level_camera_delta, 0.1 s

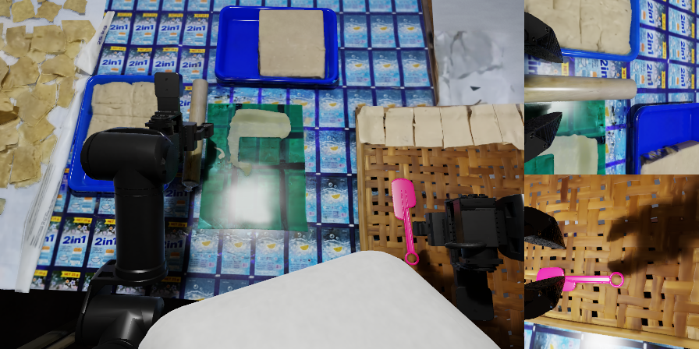R 347 717 126, 24 95 18, -97 24 2, 36. L -175 802 395, 2 82 58, 100 0 -4, 64. Camera 871, 0 95 32, 100 0 0

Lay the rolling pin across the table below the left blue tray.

R500500500500500500501 L501503501500499500491
